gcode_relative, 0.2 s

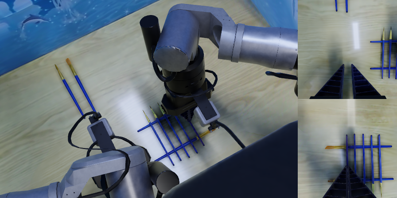R 284 -159 40, -43 0 -90, 0 100 1, 4. L 269 41 76, 34 -1 -94, 0 -100 1, 18. Camera 149 30 874, 26 -14 -95, -48 -88 0

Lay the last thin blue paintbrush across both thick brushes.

T1 G91 G1 X-1.1 Y0.2 Z-9.7 A0.1 B0.0 C0.2 S0.0
